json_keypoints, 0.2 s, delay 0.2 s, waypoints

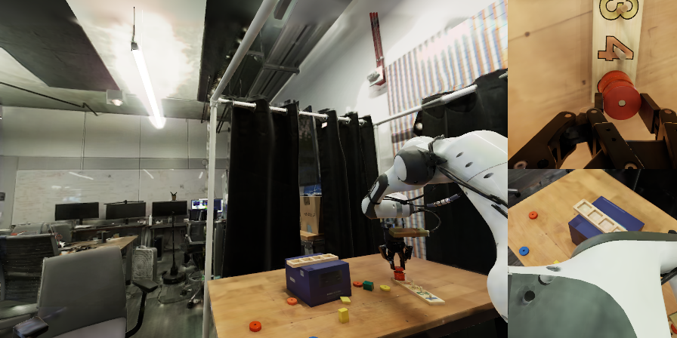R 548 -428 64, -1 1 -100, 44 90 0, 36. Camera -67 520 395, 90 -41 14, -41 -91 -4
{"arm": {"points": [548.8, -428.4, 183.6, 535.4, -452.5, 63.6, 560.0, -402.6, 63.7]}}

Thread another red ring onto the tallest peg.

{"arm": {"points": [547.8, -427.4, 179.6, 543.7, -436.8, 59.6, 552.5, -418.9, 59.6]}}
